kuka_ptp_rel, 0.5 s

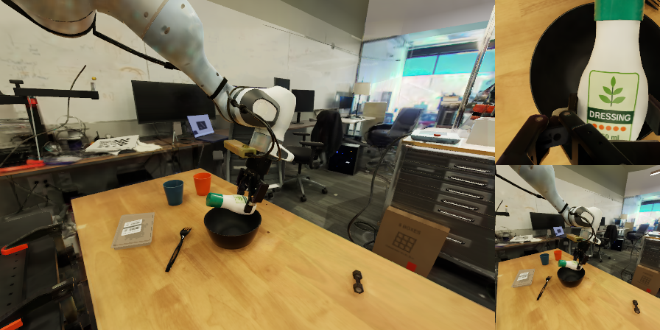R joints -1 54 -9 -76 10 108 4, 628 -73 100, -36 9 -93, 27 96 -1, 60. Camera 281 -483 407, 63 71 -32, 75 -66 1

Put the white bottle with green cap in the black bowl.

PTP_REL {A1 0.00, A2 -0.11, A3 0.09, A4 -0.18, A5 -0.03, A6 0.40, A7 0.24}
GRIP(19.9)
